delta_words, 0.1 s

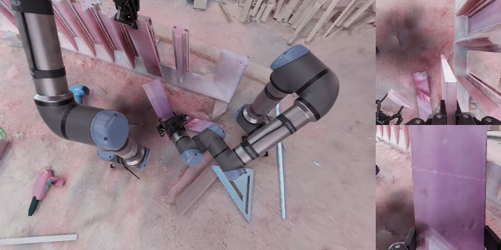R -113 845 339, -42 51 75, 88 0 48, 79. L -192 483 548, 3 100 8, 35 -8 93, 12. Camera 1112, -1 94 33, 100 1 0

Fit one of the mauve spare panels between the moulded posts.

R left 1 up 2 tipaway 1 close 40 L right 0 close 12
